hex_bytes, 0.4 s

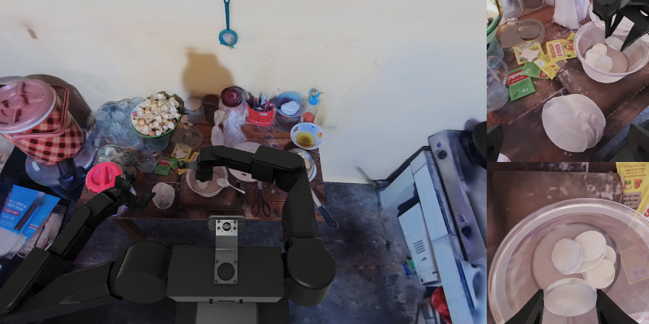R -153 1088 575, -18 98 5, -1 -5 100, 41. L -359 991 474, 49 57 66, 80 0 -60, 99. Camera 1219, 1 86 51, 100 -1 0

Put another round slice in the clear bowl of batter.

7DB7DA99483B8048389DE80080080080080080001F
